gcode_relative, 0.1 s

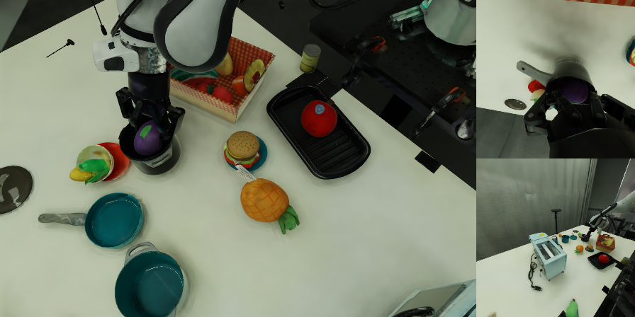R 698 -256 74, 35 16 -92, -40 92 0, 54. Camera 791 121 650, -30 -34 -89, -74 67 0

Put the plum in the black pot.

G91 G1 X0.0 Y0.0 Z0.0 A0.0 B0.1 C0.0 S67.5
